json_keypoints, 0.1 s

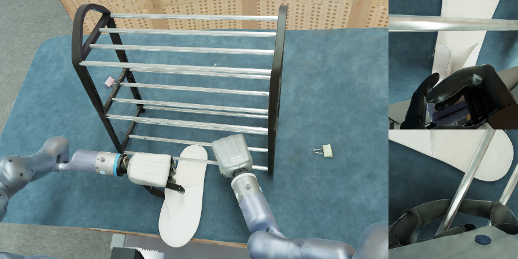R 369 -65 42, 7 32 -94, 90 39 20, 0, tips 10 108 101, 0 115 134, -12 84 85, -29 82 72, -45 83 62. L 280 53 41, -34 -39 -86, 10 -92 38, 50, tips -5 86 126, 8 129 147, 21 81 96, 34 87 76, 51 86 67. Camera 2 -197 893, 47 22 -85, 16 -97 -17
{"right": {"points": [361.6, -103.7, 155.0, 360.5, -69.2, 39.7, 378.4, -61.3, 43.6], "thumb": [9.5, 108.2, 100.9], "index": [-0.4, 114.8, 134.1], "middle": [-12.2, 83.8, 85.5], "ring": [-28.5, 81.8, 72.0], "little": [-45.4, 83.5, 61.6]}, "left": {"points": [320.1, 99.9, 144.0, 283.5, 21.0, 54.3, 276.2, 85.3, 28.0], "thumb": [-4.5, 86.4, 126.0], "index": [7.6, 128.8, 146.7], "middle": [21.2, 81.5, 96.0], "ring": [33.6, 87.0, 76.3], "little": [50.6, 85.5, 67.3]}}

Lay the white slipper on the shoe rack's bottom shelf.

{"right": {"points": [361.6, -103.9, 154.8, 360.4, -69.3, 39.5, 378.3, -61.4, 43.4], "thumb": [9.5, 108.2, 101.1], "index": [-0.4, 114.5, 134.0]}, "left": {"points": [320.0, 100.1, 143.9, 283.5, 20.0, 54.7, 275.9, 86.8, 27.3], "thumb": [-4.6, 86.5, 125.9], "index": [7.7, 128.3, 146.6]}}
